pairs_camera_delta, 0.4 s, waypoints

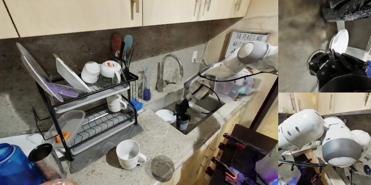R 300 184 1123, -61 73 31, -77 -46 -44, 8. Camera 790, -2 -86 -52

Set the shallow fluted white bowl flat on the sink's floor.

position x=+3 y=+5 z=+1 rotation rx=+0.1 ry=-0.3 rz=-2.0 grip=-5
